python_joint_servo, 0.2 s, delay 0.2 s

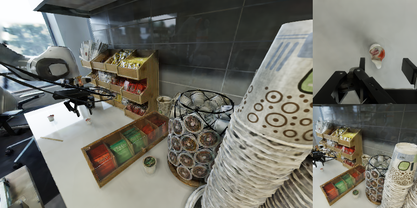R joints 13 -3 8 -140 1 139 -35, 447 172 67, 0 0 -100, -82 58 0, 60. Camera 251 -486 414, 70 53 -47, 59 -81 -2
arm.servo_j([0.235, -0.053, 0.131, -2.442, 0.013, 2.419, -0.612])
arm.gripper.move(0.060)

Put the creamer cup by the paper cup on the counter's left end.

arm.servo_j([0.233, -0.008, 0.126, -2.440, 0.002, 2.464, -0.612])
